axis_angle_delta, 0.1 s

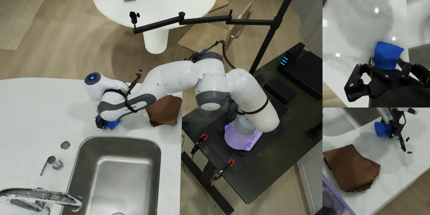R 552 -442 -1, 1 0 -100, 82 57 0, 88. Camera 681 196 1039, -33 -44 -84, -81 59 1

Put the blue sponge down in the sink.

position: -0.2 0.1 0.3; rotation: 0.26 0.94 -0.23 0.7
